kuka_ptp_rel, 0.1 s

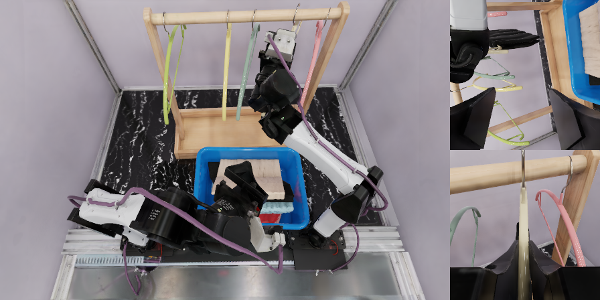R joints 45 94 100 21 66 -27, 393 -137 509, 90 -39 19, -40 -92 1, 11. L joints -107 89 119 -72 -53 45, 58 -21 437, 64 -66 -39, -39 17 -91, 69. Camera -165 22 957, 50 0 -87, -1 -100 -1

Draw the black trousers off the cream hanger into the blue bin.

R: PTP_REL {A1 1.86, A2 -0.70, A3 -1.83, A4 4.19, A5 1.58, A6 -3.02}
R: GRIP(0.0)
L: PTP_REL {A1 0.02, A2 0.09, A3 0.05, A4 0.00, A5 0.02, A6 0.04}
L: GRIP(68.2)
